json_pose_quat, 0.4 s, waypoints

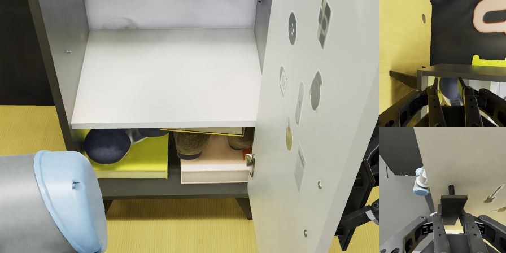R 241 -138 524, -7 76 -64, 100 9 1, 32. L 483 267 214, 96 20 -18, 17 5 98, 40. Camera -110 38 1013, 70 1 -72, 2 -100 0
{"right": {"position": [0.241, -0.138, 0.524], "rotation": [0.312, -0.609, -0.671, -0.286], "gripper": 0.032}, "left": {"position": [0.483, 0.267, 0.214], "rotation": [0.410, 0.481, 0.599, 0.492], "gripper": 0.040}}

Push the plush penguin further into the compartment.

{"right": {"position": [0.240, -0.138, 0.524], "gripper": 0.000}, "left": {"position": [0.487, 0.358, 0.216], "rotation": [0.386, 0.452, 0.628, 0.502]}}
